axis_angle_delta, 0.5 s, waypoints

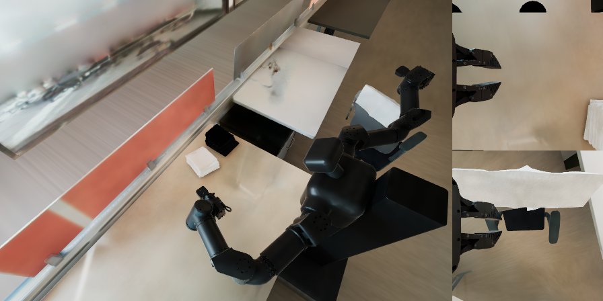R -242 -899 374, -22 -43 -87, -41 -77 48, 26. L 375 329 146, 0 -1 -100, -29 -96 1, 32. Camera 140 601 1268, 32 -48 -82, -83 -55 0

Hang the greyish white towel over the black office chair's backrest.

right position: 0.7 1.7 9.7; rotation: -0.89 0.46 0.00 13.4; gripper: 2.7
left position: 0.0 -0.1 0.0; rotation: 0.17 0.11 -0.98 0.3; gripper: 3.2
